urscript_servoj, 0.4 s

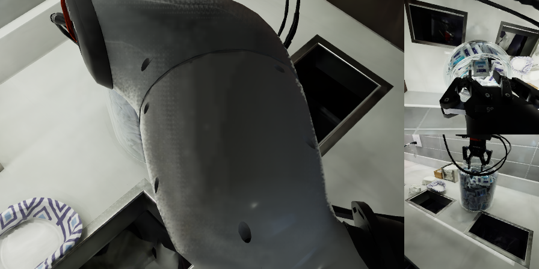R joints -13 36 -21 -65 15 97 -45, 652 -308 223, -2 5 -100, -21 98 6, 66. Camera 222 -2 837, 40 -34 -85, -66 -76 -1
servoj([-0.2245, 0.6292, -0.3649, -1.1264, 0.2639, 1.7004, -0.7802])
rq_move(65)

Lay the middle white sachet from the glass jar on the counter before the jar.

servoj([-0.2346, 0.6404, -0.3507, -1.1087, 0.2558, 1.7032, -0.7625])
rq_move(66)
